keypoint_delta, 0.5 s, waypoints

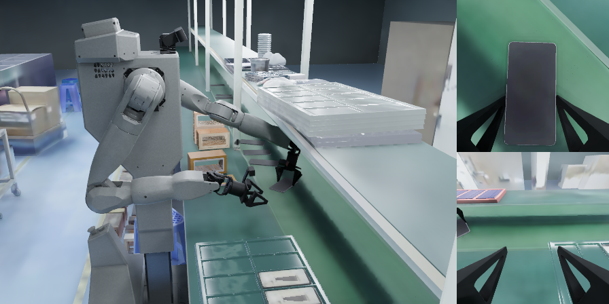R 138 728 1467, 92 37 12, 12 1 -99, 89. L 302 871 1930, -27 88 -39, -82 0 58, 85. Camera 882, 0 34 94, 100 0 0

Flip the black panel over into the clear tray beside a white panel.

R502492512491497511496519523 L488471490498490481487496500
